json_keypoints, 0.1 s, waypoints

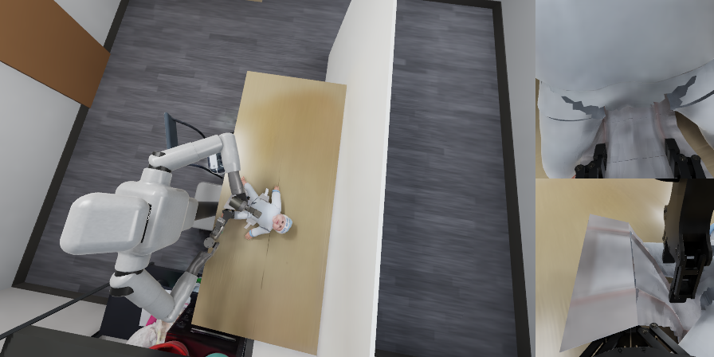R 245 68 100, 32 90 -30, 94 -33 0, 0. L 320 106 94, 0 0 -100, -41 -91 0, 58. Camera 474 131 1166, -3 15 -99, 99 16 0
{"right": {"points": [206.9, -40.2, 136.2, 235.6, 70.9, 99.9, 254.4, 64.2, 99.8]}, "left": {"points": [320.5, 105.8, 214.4, 304.1, 70.2, 94.6, 335.8, 141.0, 94.3]}}

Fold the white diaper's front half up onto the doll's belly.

{"right": {"points": [207.0, -41.1, 135.0, 235.8, 69.9, 98.1, 254.7, 63.2, 98.1]}, "left": {"points": [320.1, 109.4, 225.4, 304.3, 73.6, 105.4, 336.7, 144.6, 105.3]}}
